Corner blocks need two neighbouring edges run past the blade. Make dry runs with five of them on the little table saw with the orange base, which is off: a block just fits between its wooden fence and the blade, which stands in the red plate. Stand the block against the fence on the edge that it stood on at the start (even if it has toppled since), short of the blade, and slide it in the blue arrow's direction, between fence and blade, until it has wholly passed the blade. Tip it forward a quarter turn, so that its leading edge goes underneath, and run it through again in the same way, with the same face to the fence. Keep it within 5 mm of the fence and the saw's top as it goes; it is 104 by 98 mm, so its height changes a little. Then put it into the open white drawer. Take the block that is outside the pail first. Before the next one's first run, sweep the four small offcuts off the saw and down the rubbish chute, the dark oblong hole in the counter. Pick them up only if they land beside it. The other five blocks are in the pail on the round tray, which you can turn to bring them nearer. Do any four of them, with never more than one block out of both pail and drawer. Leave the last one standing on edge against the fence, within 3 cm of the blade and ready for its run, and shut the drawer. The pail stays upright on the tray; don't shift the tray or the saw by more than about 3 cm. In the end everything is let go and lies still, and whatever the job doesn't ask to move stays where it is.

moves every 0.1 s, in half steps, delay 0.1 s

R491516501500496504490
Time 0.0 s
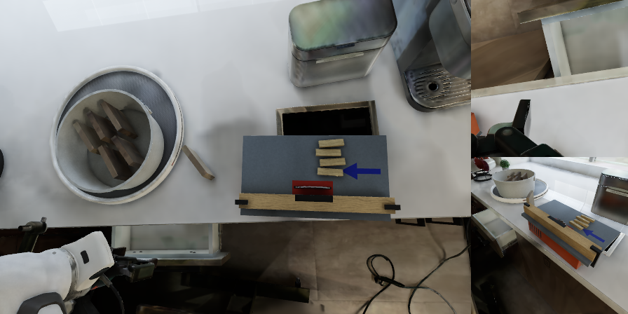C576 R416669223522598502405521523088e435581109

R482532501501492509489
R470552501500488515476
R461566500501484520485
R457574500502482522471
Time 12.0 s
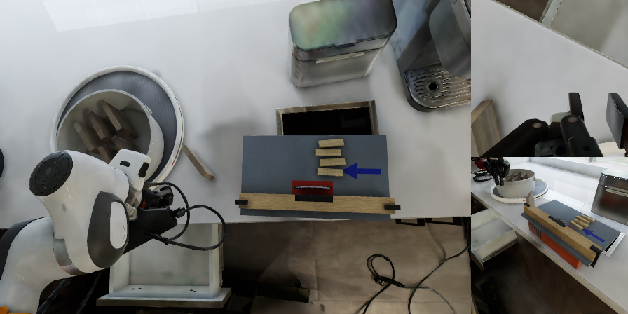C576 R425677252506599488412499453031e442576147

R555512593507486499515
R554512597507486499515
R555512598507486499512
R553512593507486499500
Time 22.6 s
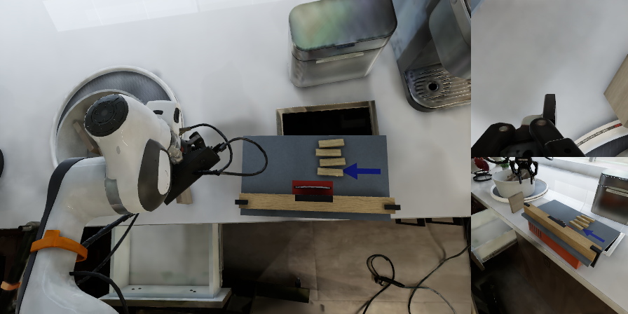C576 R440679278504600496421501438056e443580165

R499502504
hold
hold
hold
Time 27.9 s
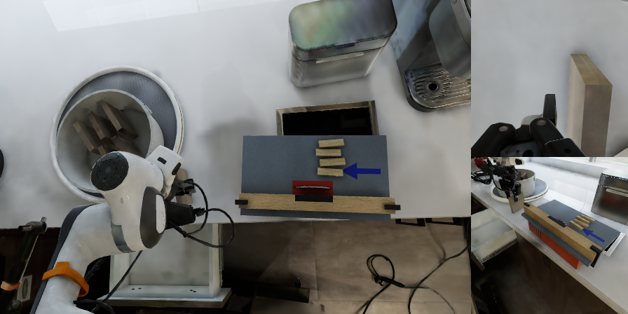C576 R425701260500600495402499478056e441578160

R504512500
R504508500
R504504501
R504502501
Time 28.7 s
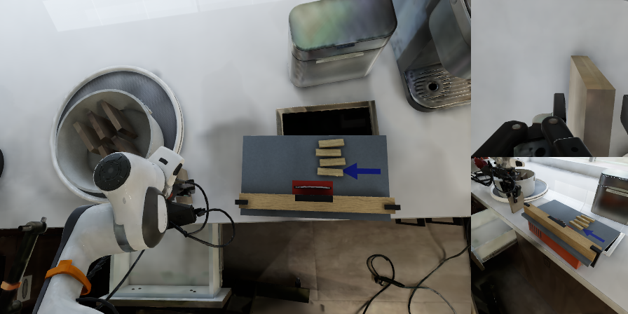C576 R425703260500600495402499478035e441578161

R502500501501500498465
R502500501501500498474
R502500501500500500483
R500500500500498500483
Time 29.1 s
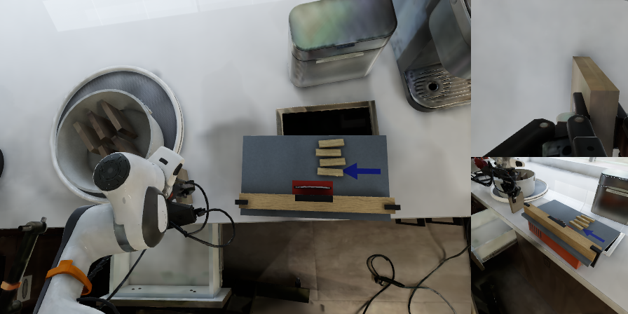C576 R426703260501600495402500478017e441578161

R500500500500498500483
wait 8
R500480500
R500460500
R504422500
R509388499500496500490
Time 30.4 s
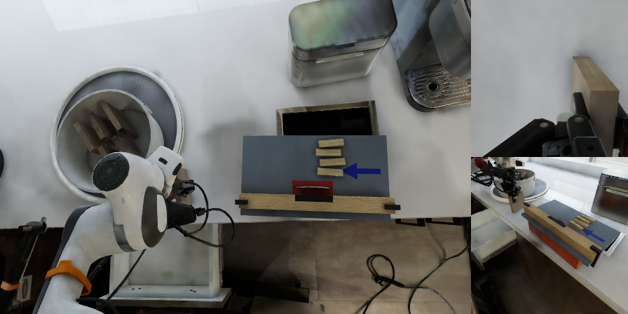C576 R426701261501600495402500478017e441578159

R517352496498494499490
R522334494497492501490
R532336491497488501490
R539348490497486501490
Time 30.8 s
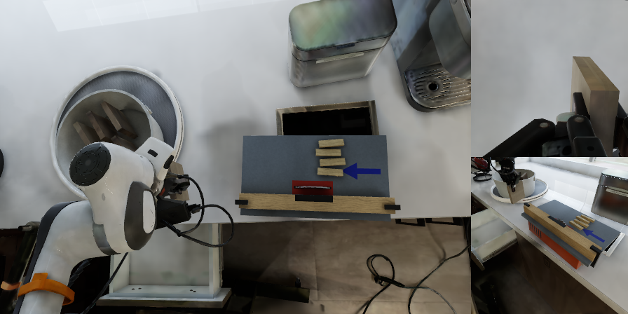C576 R428684262502600496403501476017e442577153

R556378490497480503490
R569404493497476503490
R586438496495470502490
R594460497495468502490
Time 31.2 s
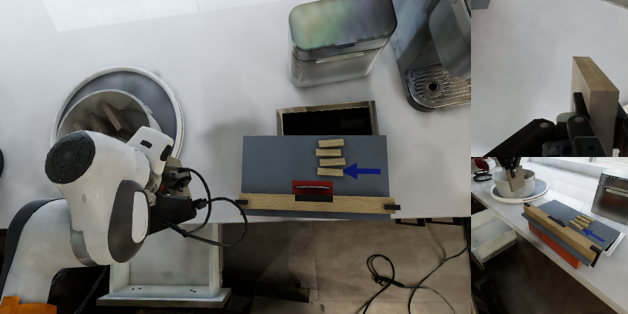C576 R439665261503600497406501465017e443576146

R591474498495468502490
R590482497495466502490
R590486497496466500490
R591488500496464500490
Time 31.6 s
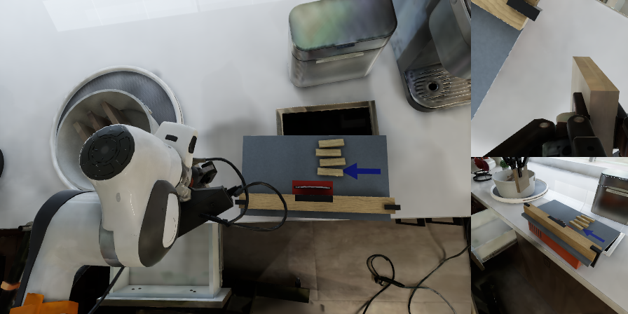C576 R453664262503600497413501450017e445575146

R569488500496472500490
R571490505497472503490
R575490506497470503490
R587492509497468501490
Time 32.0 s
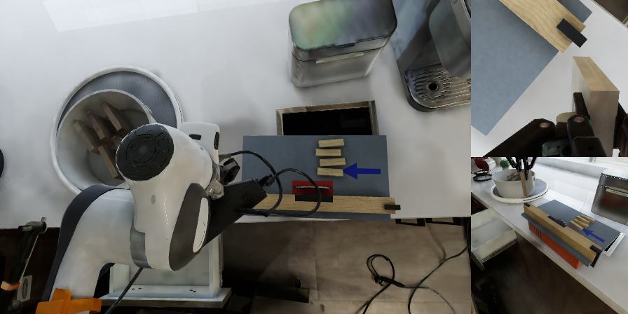C576 R465664261504600497422501438017e446576146

R572492509497474501490
R575492511497472501490
R578492514497470501490
R589492514499466502490
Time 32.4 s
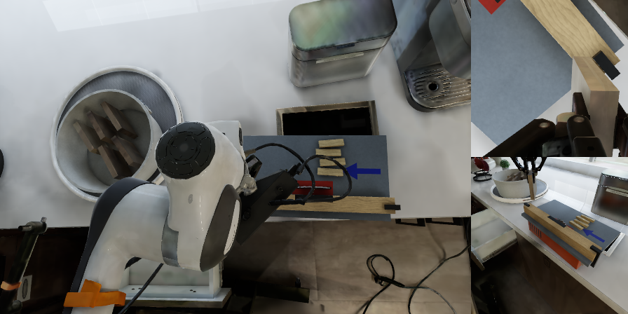C576 R477664261504600496431500427017e448576148

R574492515499474502490
R576492515499472502490
R579492517499470502490
R589494519500468500490
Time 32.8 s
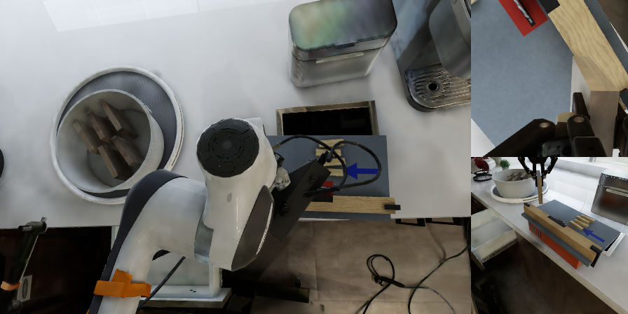C576 R489664261505600496442499418017e450576151

R575494517500474500490
R579494519500472500490
R582494520502470501490
R591494520502468501490
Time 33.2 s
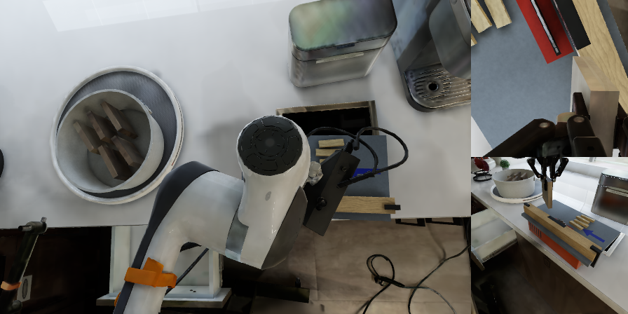C576 R501664261505600496454499411017e452577155

R577494518501474503490
R576494520501472503490
R579494523501470503490
R585494524502468505490
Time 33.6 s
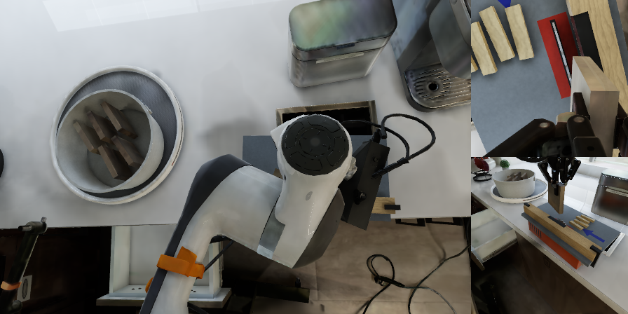C576 R513665261507600496466499406017e454579158

R570494524502474505490
R575496524502474505490
R578496525502472505490
R587496524502470505490
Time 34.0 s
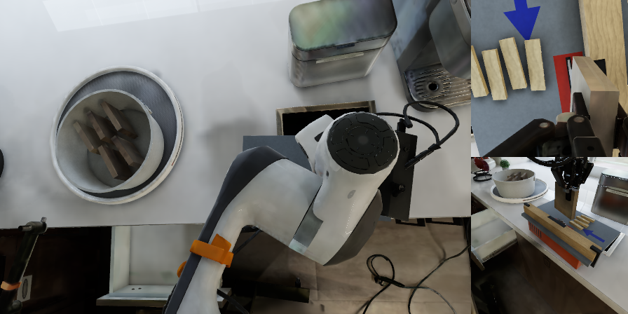C576 R526665262507600497481498402017e458581164

R571496522502478505490
R572500518502482505490
R569502517502484505490
R567502516502486505490
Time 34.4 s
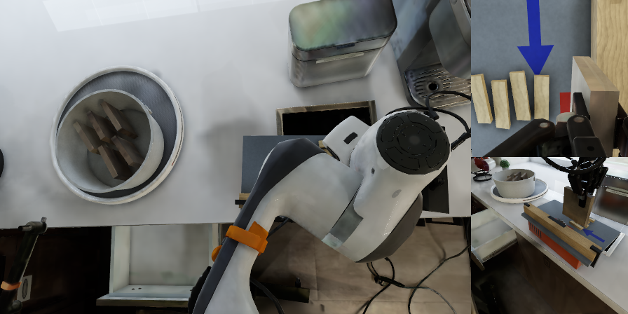C576 R537666262507600498490498400017e461583168

R557500514501490503490
R548500515501494503490
R537498515502496505490
R529498514502496505490
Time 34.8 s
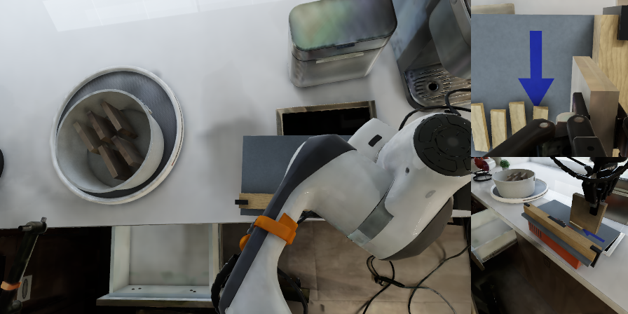C576 R547668262507600498495498400017e465586172

R525496512502498505490
R520496510
R517494511
R515494510
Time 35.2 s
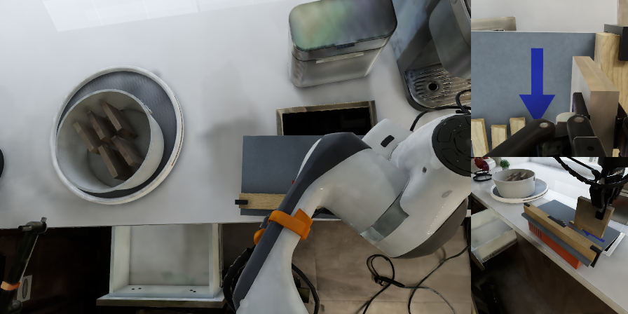C576 R551669262508600498495498400017e467587174

R515494510
R511494509502498505490
R507492509502498505490
R500492511502498505490
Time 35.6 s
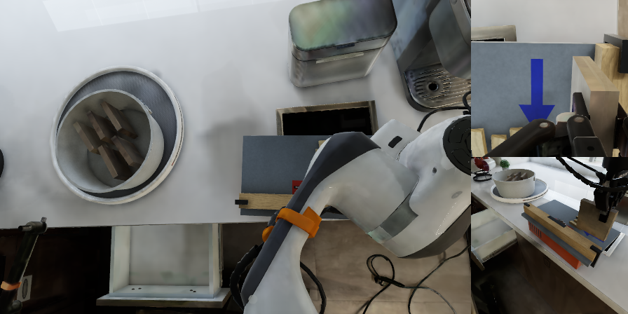C576 R554670261508600498495498400017e468588175

R497490512
R496490511
R496490511
R495492507
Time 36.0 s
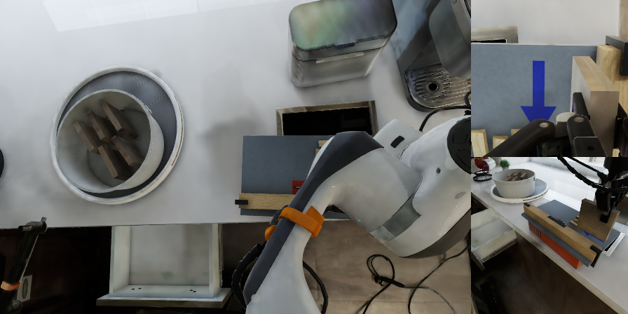C576 R554669262507600499495499400017e468589175

R496494505
R497498503
hold
hold
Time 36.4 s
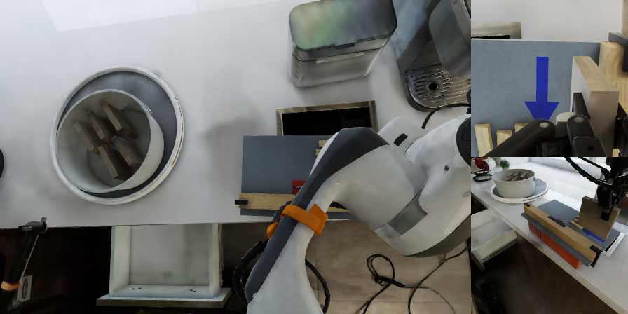C576 R554668263505600499496500400017e469589176

hold
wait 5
R500512496497500501490
R503524493495498502490
R501540492
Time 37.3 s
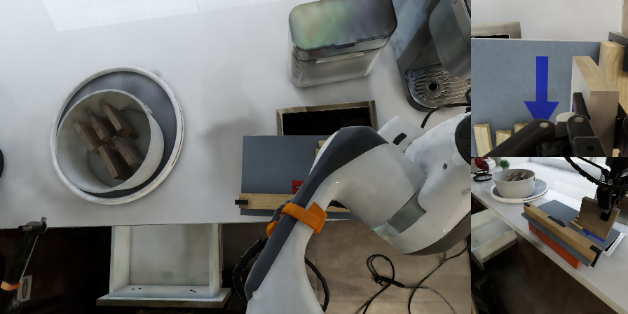C576 R554669263505600498496498400017e469590177

R503546493
R503542493
R503538493
R503532493
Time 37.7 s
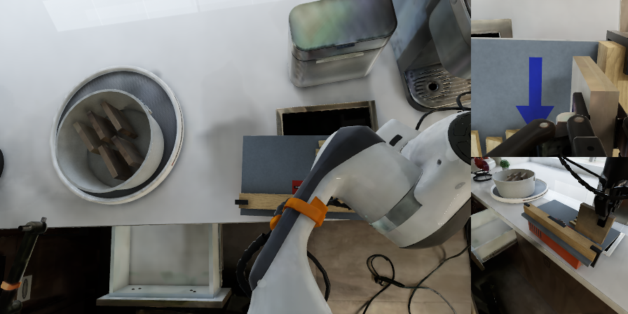C576 R553675262503600495496495400017e469591178

R503528493
R503526493
R502522490
R499518487
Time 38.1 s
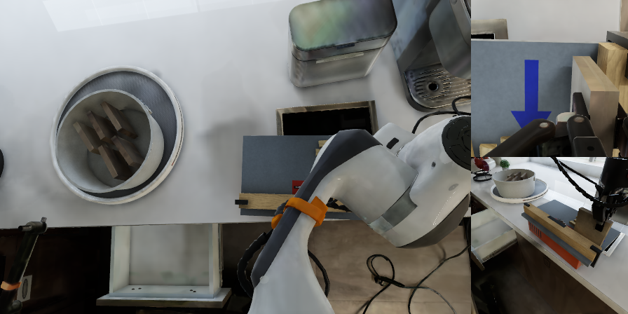C576 R553678261503600495496495400017e470591179

R498514484505500498490
R497508486505500498490
R496504488505500498490
R496500490505498498490
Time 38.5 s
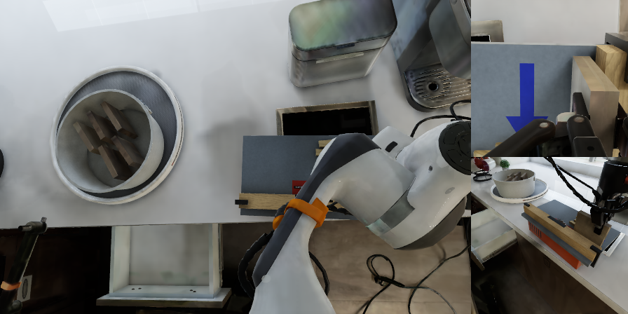C576 R554680260503600495496495400017e470591178

R497498492505498498490
R497498492505498498490
R497500492505500498490
R495500491
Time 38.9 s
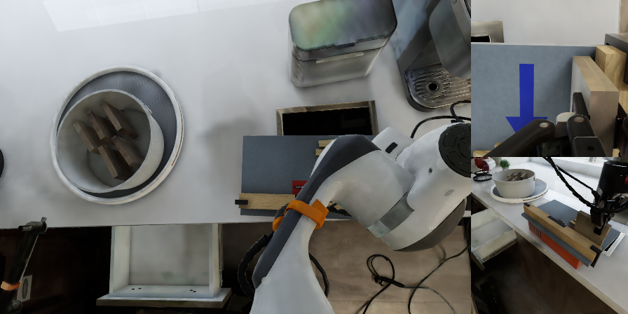C576 R554680260504600496496496400017e469590178

R494500493
R495500496
hold
hold
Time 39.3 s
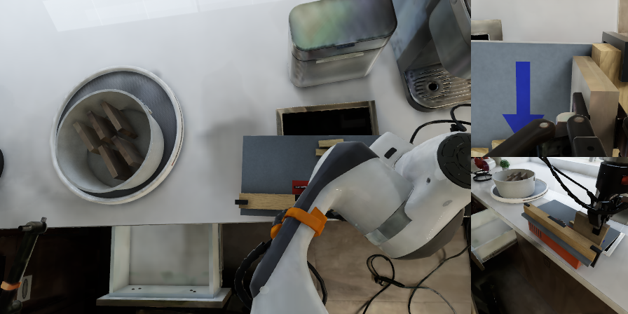C576 R553680259504600497496498400017e469589176

hold
R504502501
R504502500
R504502501
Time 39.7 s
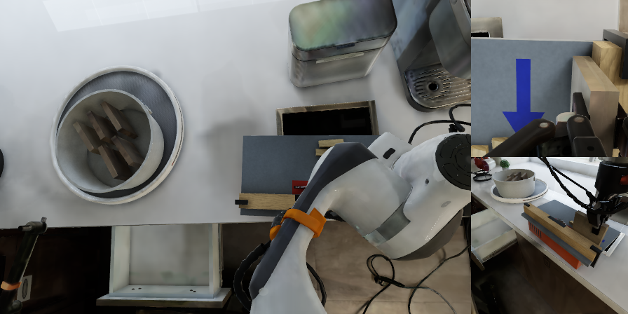C576 R553680259504600497496498400017e468589176

R504502501
R504502501
R504502501
R503502503
R497502503
R491502501
R485502500
R482502497
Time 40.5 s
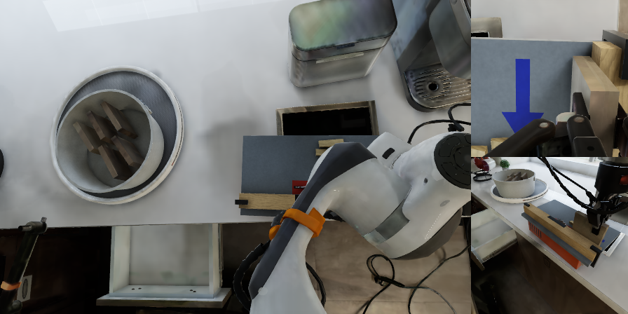C576 R552680259504600497497497400017e468589176

R482502497
R484498496
R487498495
R487498495
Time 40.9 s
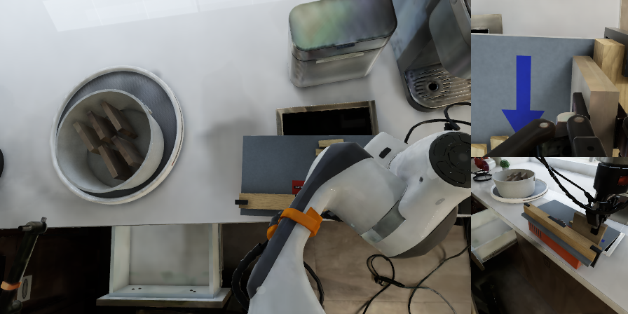C576 R552680259504600497498497400017e468589175

R487498495
R487498495
R489498496
R491498496
R496498499
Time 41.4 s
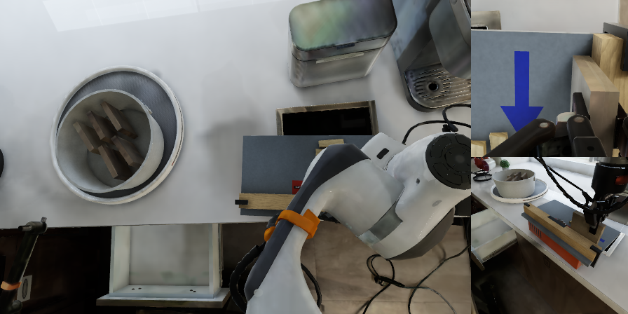C576 R550680259504600497496497400017e468588175

hold
R504498500
R504498500
R504498500
R504498500
hold
R497498501502500501490
R492500499
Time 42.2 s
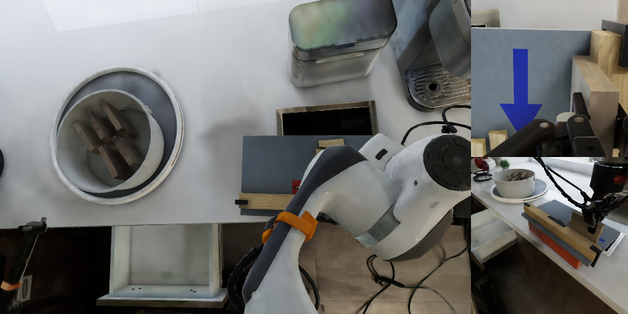C576 R550680258504600497496497400017e467588174

R491500501
R491500501
R494500500
R496500500
R496502500
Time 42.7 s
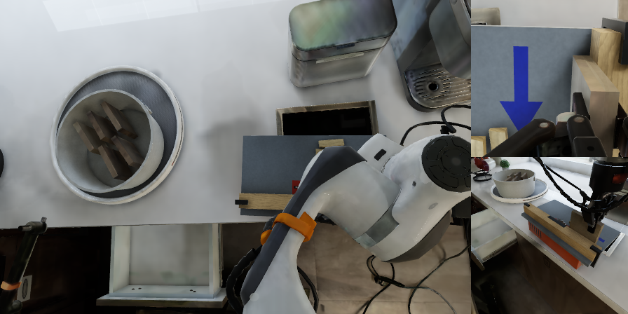C576 R549680258504600498496498400017e467587174

R496502500
R496502500
hold
R494500500
R489500500
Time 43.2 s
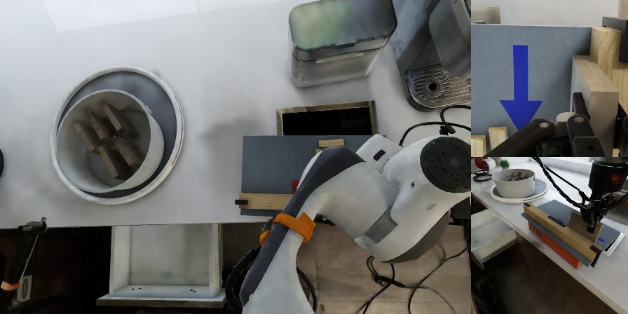C576 R549680258504600498496498400017e467587174

R485500500
R480500501
R478500502
R476498501
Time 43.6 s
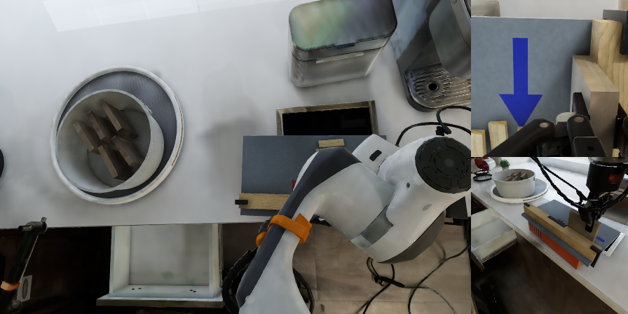C576 R546680258504600498496498400017e466587173

R473498502
R471498501
R469498503
R467498502
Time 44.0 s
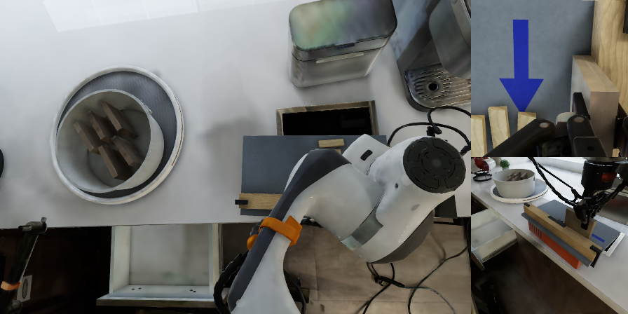C576 R542680259503600498496498400017e464585171

R465498501501500498490
R465498501
R463496500
R463496500
